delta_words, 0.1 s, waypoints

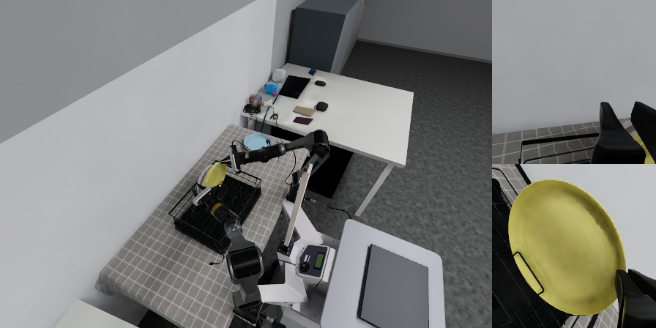R -108 862 812, -90 41 15, -20 -69 70, 2. L -204 815 608, -69 4 72, 71 -18 69, 26. Camera 1101, 1 73 68, 100 -1 0

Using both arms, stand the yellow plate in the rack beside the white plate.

R left 3 down 52 near 3 tipaway 4 tipright 2 close 2 L right 0 tipaway 0
